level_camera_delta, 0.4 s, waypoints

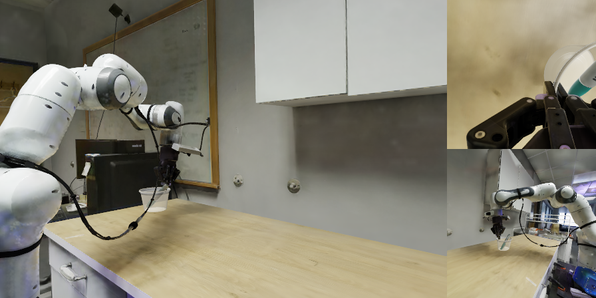R -234 203 1197, -10 98 -16, -54 -19 -82, 6. Camera 327, 0 4 100, 100 2 0

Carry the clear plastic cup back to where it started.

R592485412497514493494
